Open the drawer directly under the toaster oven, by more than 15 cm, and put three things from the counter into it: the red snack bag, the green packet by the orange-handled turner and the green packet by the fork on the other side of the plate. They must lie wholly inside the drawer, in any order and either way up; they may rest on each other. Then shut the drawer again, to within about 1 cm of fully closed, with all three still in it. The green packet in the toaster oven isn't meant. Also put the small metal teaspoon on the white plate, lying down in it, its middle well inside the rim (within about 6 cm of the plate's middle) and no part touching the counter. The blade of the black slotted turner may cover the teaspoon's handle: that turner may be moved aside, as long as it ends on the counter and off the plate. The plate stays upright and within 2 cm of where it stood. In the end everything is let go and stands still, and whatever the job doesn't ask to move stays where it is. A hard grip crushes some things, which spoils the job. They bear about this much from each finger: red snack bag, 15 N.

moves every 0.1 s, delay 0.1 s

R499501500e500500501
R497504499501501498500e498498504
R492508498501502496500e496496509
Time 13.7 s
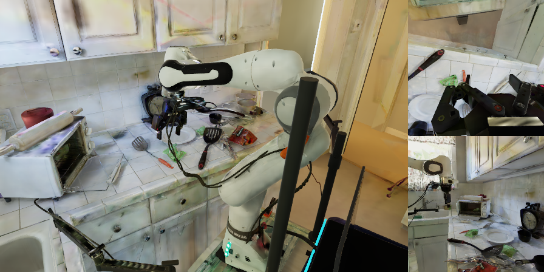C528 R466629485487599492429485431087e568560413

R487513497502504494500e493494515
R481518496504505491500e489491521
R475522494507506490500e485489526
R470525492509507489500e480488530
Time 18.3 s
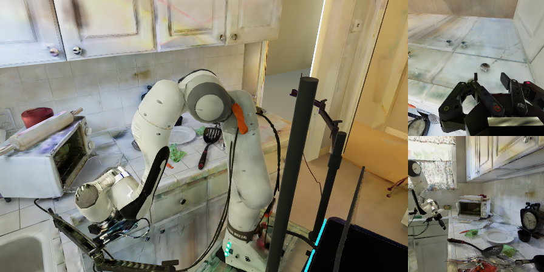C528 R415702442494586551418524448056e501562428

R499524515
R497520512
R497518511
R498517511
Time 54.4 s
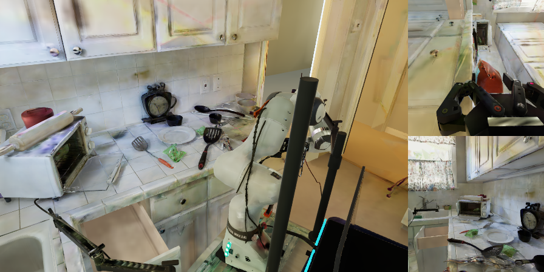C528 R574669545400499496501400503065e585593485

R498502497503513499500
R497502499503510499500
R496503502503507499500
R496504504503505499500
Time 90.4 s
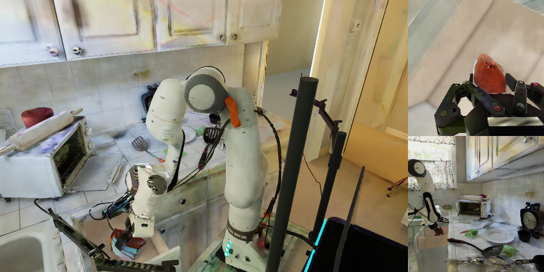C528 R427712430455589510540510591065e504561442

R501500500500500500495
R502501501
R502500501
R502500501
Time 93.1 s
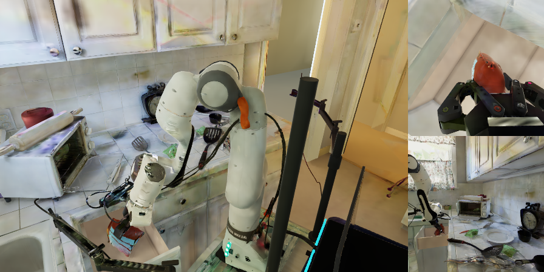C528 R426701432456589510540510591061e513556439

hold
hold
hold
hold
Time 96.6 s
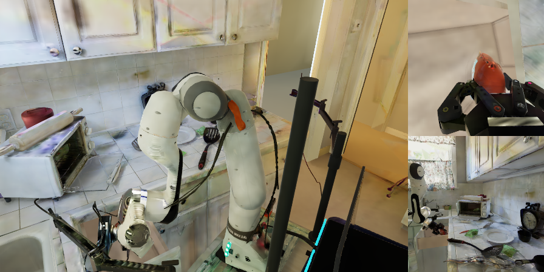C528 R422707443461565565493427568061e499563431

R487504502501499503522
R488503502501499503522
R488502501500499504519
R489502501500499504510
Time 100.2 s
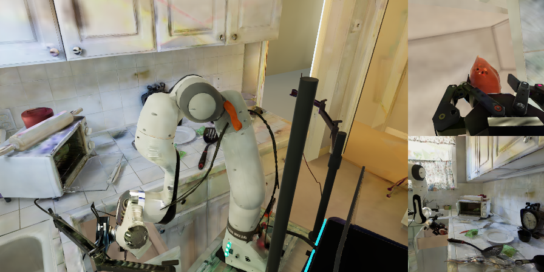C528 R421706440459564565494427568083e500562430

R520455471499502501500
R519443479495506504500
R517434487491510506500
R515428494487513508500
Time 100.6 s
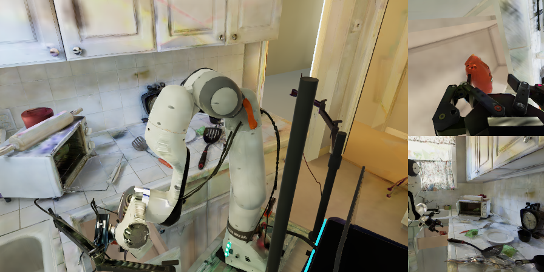C528 R425694434462566565501430571083e513557427

R513425498484514510500
R513424499483515511500
R513425500482515511500
R513426499482515511500
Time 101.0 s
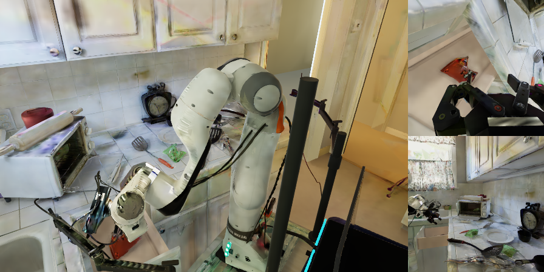C528 R428672434467572561520442579083e537553426

R513428497481515511500
R510450497486510508500
R508471499492505504500
R506490500496502501500
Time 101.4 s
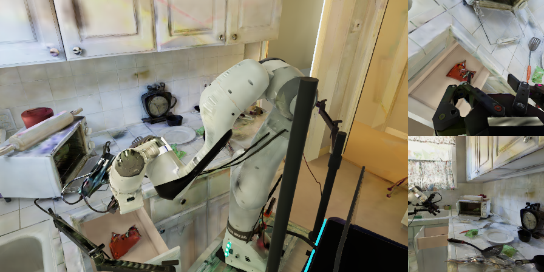C528 R430654433466577554535457583083e556554426

R504501500
R502503499
R500502498
R499501498
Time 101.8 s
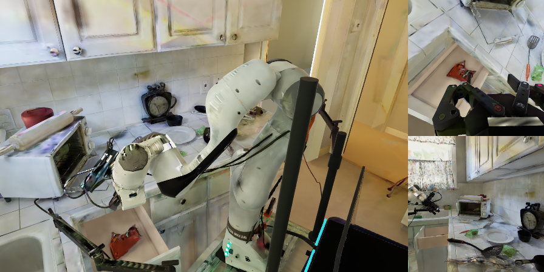C528 R432654433466578553536458584083e559555427

R498500498
R498500499
R498500499
R498499500
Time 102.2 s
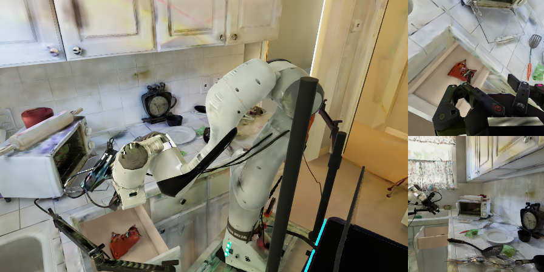C528 R432654433466578552535459584083e559555427

R498499500
R497499500
R498500499
hold
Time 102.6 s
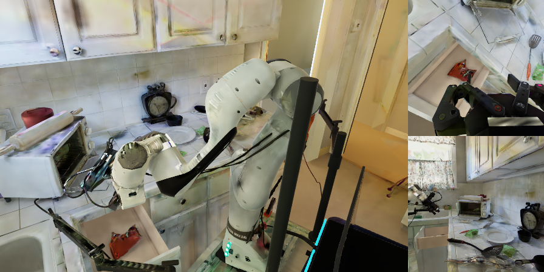C528 R432654433467578553535459584083e559555427

hold
hold
hold
hold
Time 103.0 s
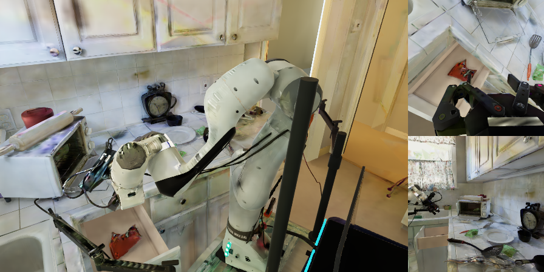C528 R431654433467578553536459584083e558554428

hold
R500499502500501501500e500500500
R498499506498505501500e497499500
R495499512495511503500e492498500
R491499521492518505500e486497500
R487499530489526507500e479496500
R485500540487534508500e472495501
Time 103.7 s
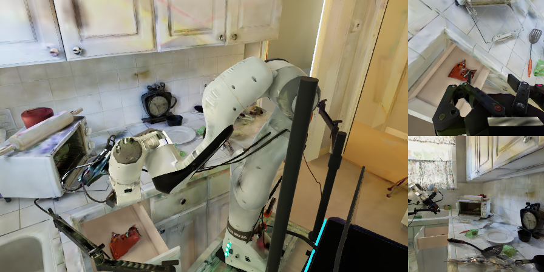C528 R430653437472581551547465581083e555554428

R483501549485541509500e465494502
R481502558483547511500e460494505
R481503567483553512500e456495508
R483504576483559513500e452496512
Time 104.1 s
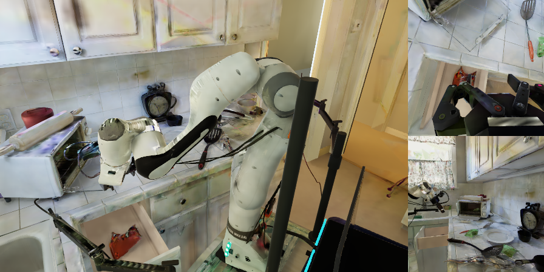C528 R427653453485587546580483557083e547553429

R487505585483564513500e450498516
R491507593484568513500e449500520
R497508601486572513500e449503525
R504509608487576513500e449506530
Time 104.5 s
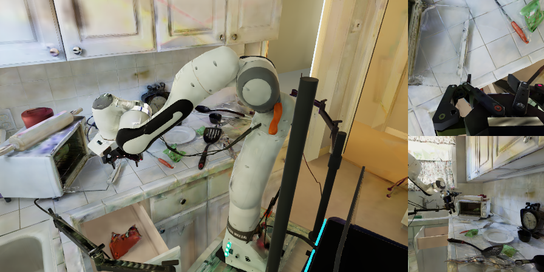C528 R425654480501594533600500497083e535553434

R512510613489579512500e451508534
R520511618491580511500e453511538
R530511621493581510500e456514542
R540511623494582509500e460517545
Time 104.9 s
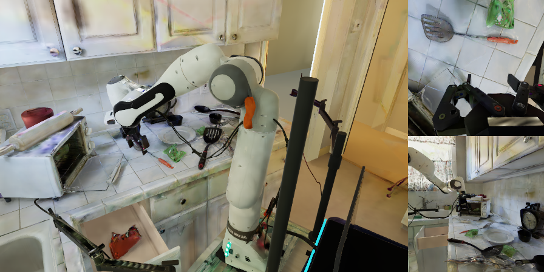C528 R432656514509598516567506426083e524555444

R550512622496582507500e465520548
R559511620497581506500e470523551
R567511616498579505500e475525553
R573510611499577504500e480527553
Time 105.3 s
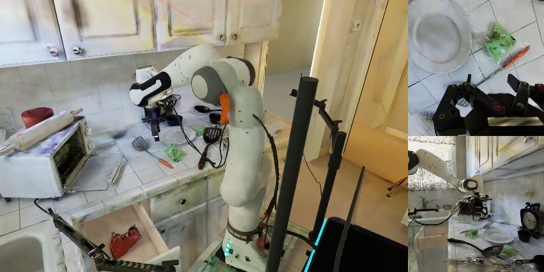C528 R451659550508600503491503401083e517559457

R579509604499574503500e485528553
R583508597500571502500e489530552
R585507589501567501500e493530550
R585506580501563500500e497530547
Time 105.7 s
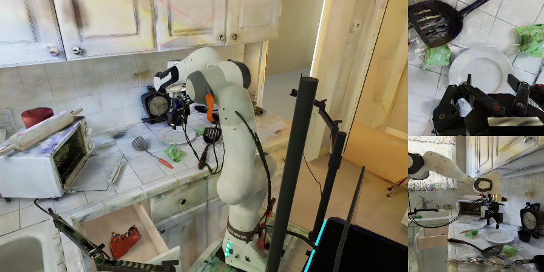C528 R476660579502600497427500432083e514566470

R583505571501558499500e500530544
R579505563501553499500e503529541
R574504555501548499500e505528537
R568504546501543498500e507526533
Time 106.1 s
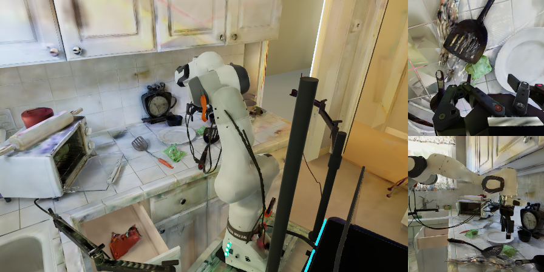C528 R500660597499600498402498479083e515573480

R561504538501537498500e507523529
R551504531501531498500e507520524
R541504524501524498500e506517519
R530504517500518498500e504513514
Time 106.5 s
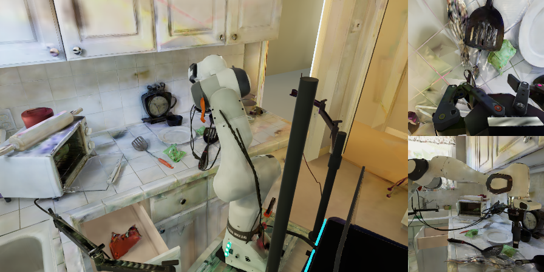C528 R514660607498600500400498509083e517577487

R520505511500512498500e503509510
R514505507500508498500
R512505504499507498500
R512504503499506498500
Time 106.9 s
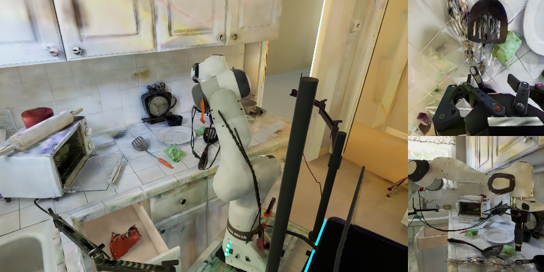C528 R516660609499600500401499515083e517579489

R512504503499506498500
R513504503500505499500
R512504502500504499500
R509503502
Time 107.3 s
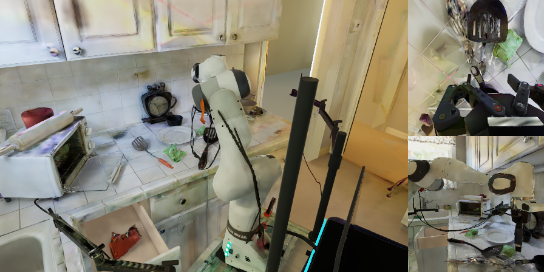C528 R518661609499600500402499518083e517580489

R504501501
hold
hold
hold
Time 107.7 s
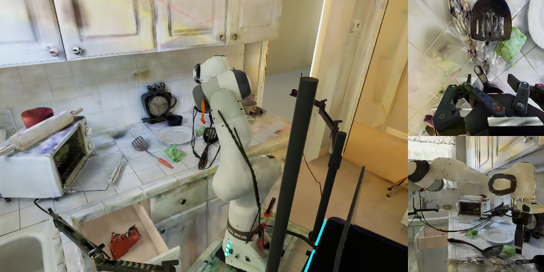C528 R520661609499600500402499520083e518580490

hold
hold
hold
hold
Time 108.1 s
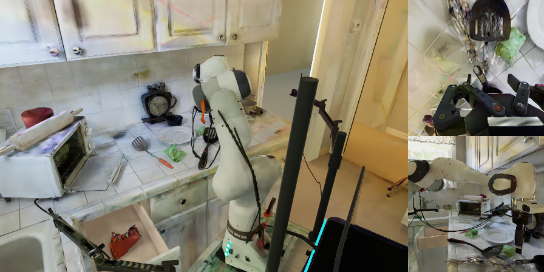C528 R519661609499600499402499519083e518580490

hold
hold
hold
hold
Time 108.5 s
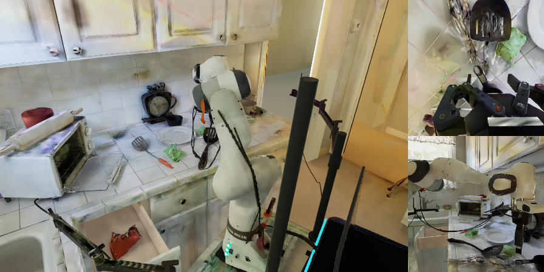C528 R519661609500600499402500519083e518580490

R498504496499502497460
R496507490498504494460
R493511486498506491460
R492514482497507490460
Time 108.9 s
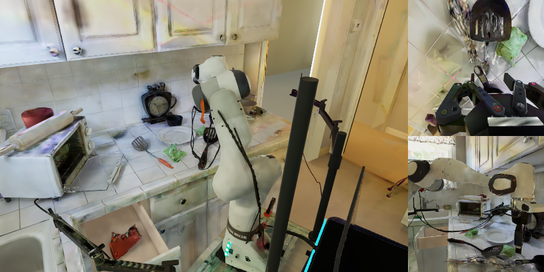C528 R519662608504600499403504522060e516580489

R494518482497507490461
R498521483498506491471
R504525488498504493480
R508526492499503496490
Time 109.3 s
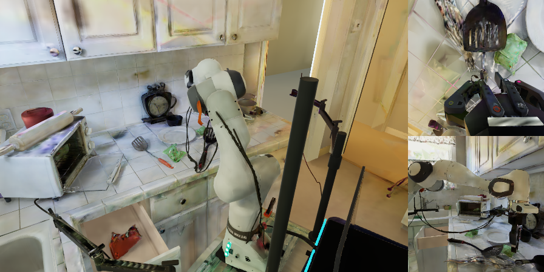C528 R515667604513599496405513527021e513580488

R510525495500502497500
R510518496
R508514496
R506511496
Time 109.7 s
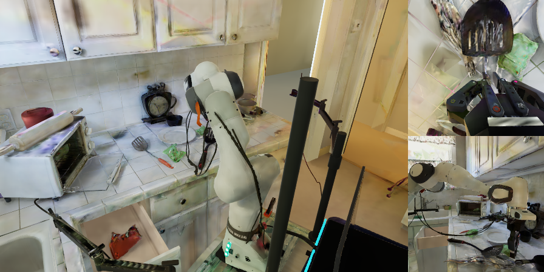C528 R517673603514599495405515528020e511581488

R505511497
R505511497
R505512497
R505513497
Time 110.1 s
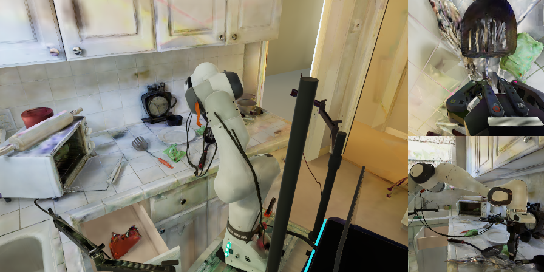C528 R517675603515599496405516529020e511581488

R505511497
R504508497
R503505498
R502503498
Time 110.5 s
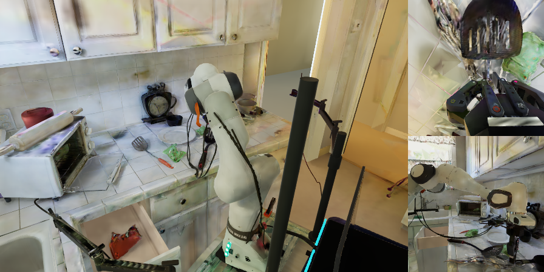C528 R518678603516599496406516529020e511582488

R502503498
R502503498
R501502498
hold
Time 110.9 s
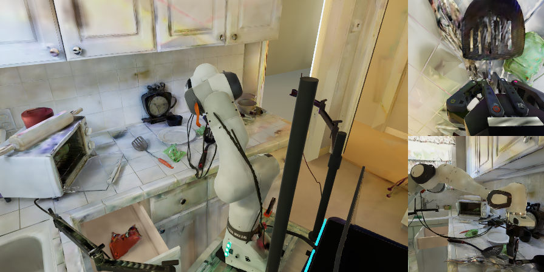C528 R519678602516599496406517529021e510582488

hold
hold
hold
hold
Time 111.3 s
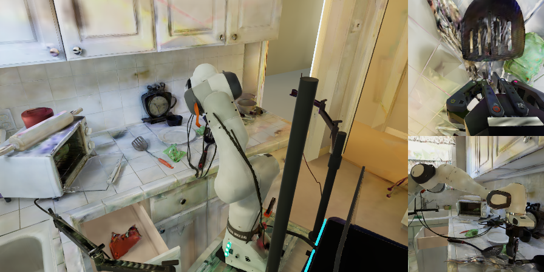C528 R518678602515599496406516530021e510582488

hold
R500500501499499501480
R500500501499499501480
R501500501499499500484
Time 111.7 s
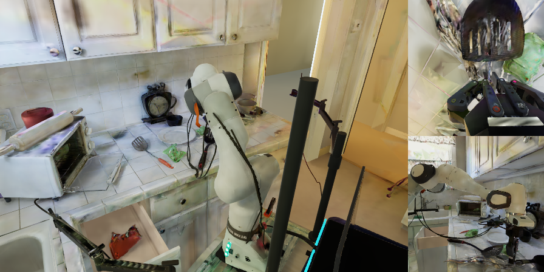C528 R518678602515599496406515529008e510582488

R501500501499500500493
R501500501499500500494
R501500501499500500494
R501500501499500500494
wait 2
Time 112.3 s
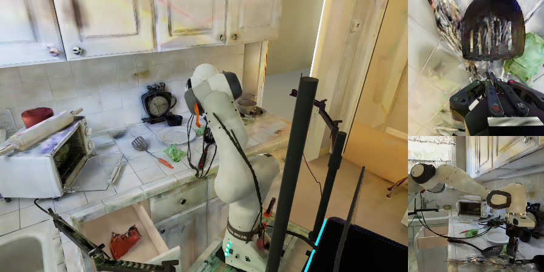C528 R519678602515599496406516529006e510582488

hold
hold
R496494501
R495487503
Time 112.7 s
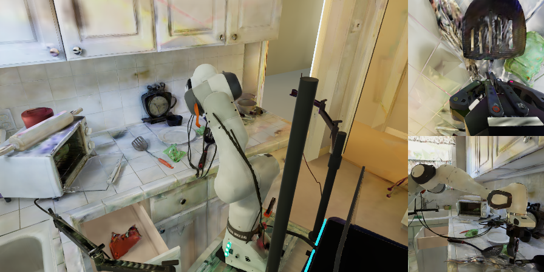C528 R519678602515599495406516529006e510582489

R490485508500492500495
R487484513501485500495
R485487516501479500495
R485489517500476499495
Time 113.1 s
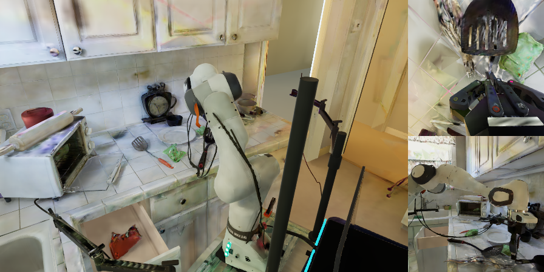C528 R515674605514599497403515518006e510583489

R487489518500475499495
R489488518500476498495
R494489514501482497495
R497479512501488497495
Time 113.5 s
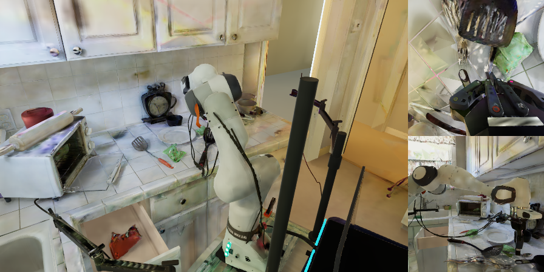C528 R510672610513599500401513495006e511585491

R497469510501492497495
R499472507500495497495
R501480505500497497495
R503490503500499497495
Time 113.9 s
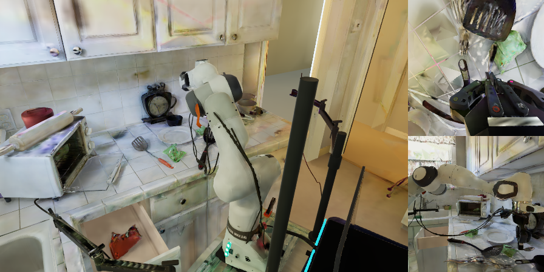C528 R508665612513599501401513489006e511585492

R504497502501499497495
R505499501501499497495
R504498501501499497495
R503498501
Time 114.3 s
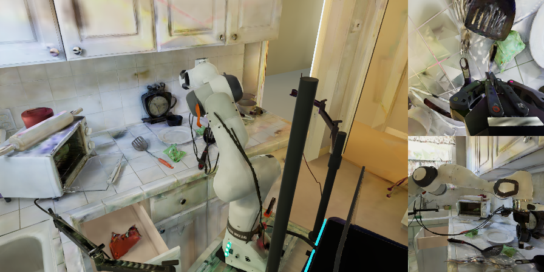C528 R509665612514599500402514488006e511586492

R501497501
R500498501
R500498501
hold
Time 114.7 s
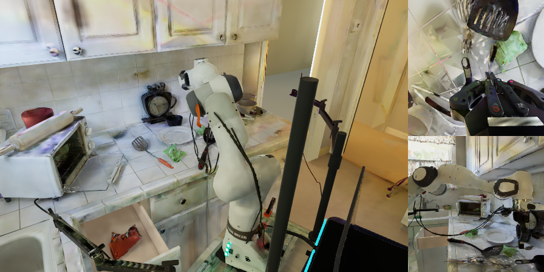C528 R509664612516599501402516487006e511586492

hold
hold
hold
R486499490
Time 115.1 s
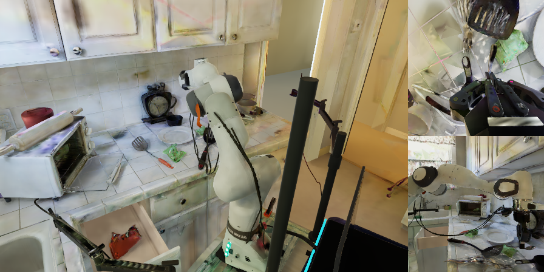C528 R509664613515599502402516487006e511585492

R474498482
R465498475
R460498469
R459498465
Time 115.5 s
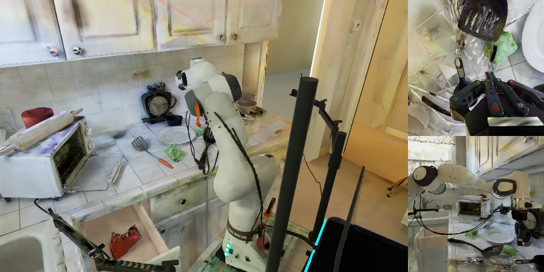C528 R501663609515599502402515487006e509584489

R462499465
R463499465
R465500465
R466500466
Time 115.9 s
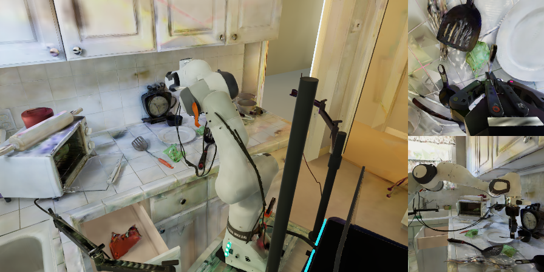C528 R487663601515599502402515487006e506580483

R466500466
R465499466
R466499467
R466502467
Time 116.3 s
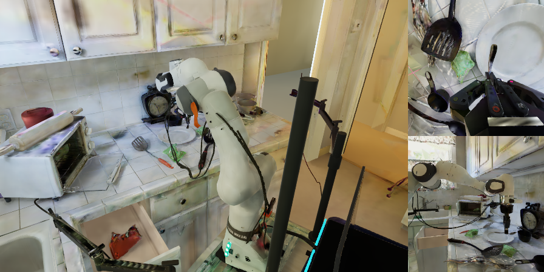C528 R475662593515599502402515487006e503577478

R466504468
R470506470
R480512477
R490518484
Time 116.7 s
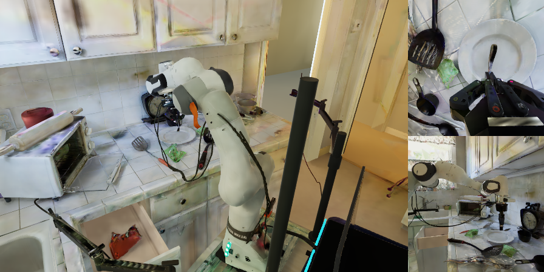C528 R464663585515599502402515487006e501575475

R499522490
R504522493
R505519496
R504517497
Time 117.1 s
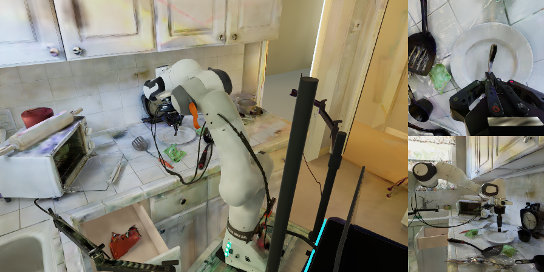C528 R463669583515599502402515487006e500575474

R503515498
R503515498
R503515499
R502513500
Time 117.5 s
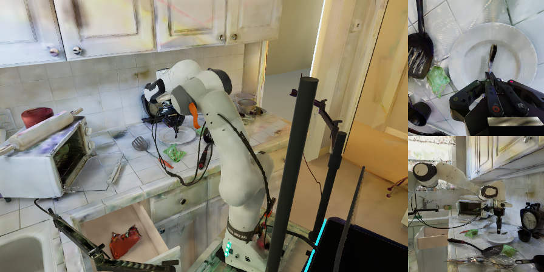C528 R463672582515599502402515487006e500575474

R502512500
R502511500
R502510500
R502509500
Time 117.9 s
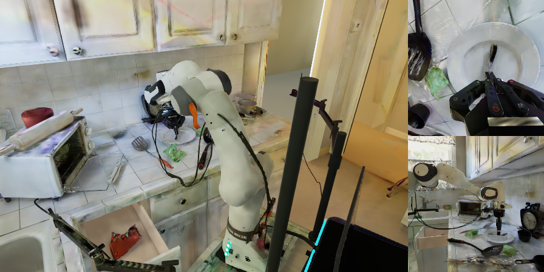C528 R463673582515599502402515486006e500576474

R502508500500502500525
R502507501500502500525
R502507501500502500523
R501506501500502500513
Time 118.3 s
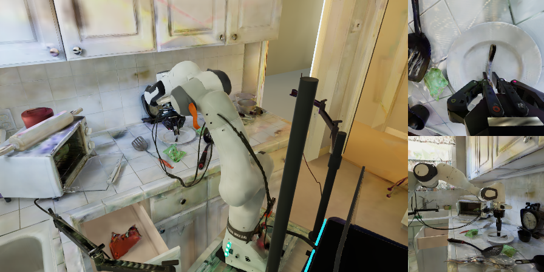C528 R463674582515599502402515487026e499576474

R501504501
R500502500
hold
hold
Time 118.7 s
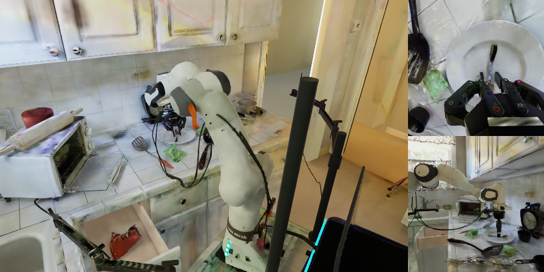C528 R464676582515599502402515489031e499576474

hold
hold
hold
hold
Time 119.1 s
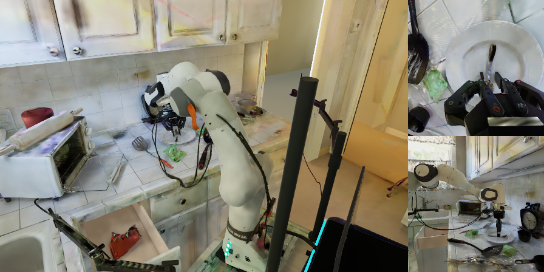C528 R463675582515599502402515489031e499576474

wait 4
R501487500
R501475500
R508458505498501500540
R516444507496502501540
R528451512492507503540
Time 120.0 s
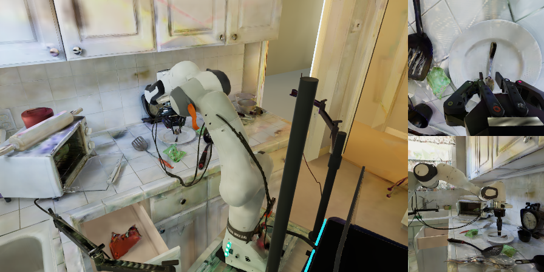C528 R465669584515599502402516490043e500576475

R536464517489510505540
R534480517489509505536
R536492521488510505526
R534499523487511505517
